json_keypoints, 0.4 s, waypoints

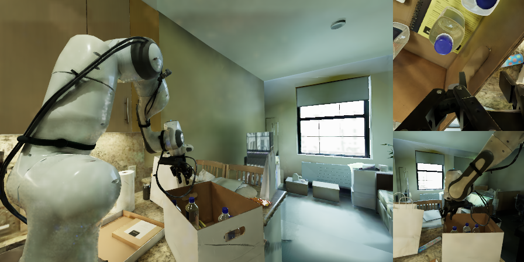R 573 216 294, 24 -1 -97, -10 100 -3, 47. Camera -80 -375 574, 80 60 0, 60 -80 -2
{"arm": {"points": [544.8, 216.5, 410.8, 576.4, 182.8, 295.2, 570.1, 249.0, 293.3]}}

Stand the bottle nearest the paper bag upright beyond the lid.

{"arm": {"points": [527.4, 157.5, 397.4, 562.8, 127.0, 282.0, 556.5, 193.6, 281.8]}}
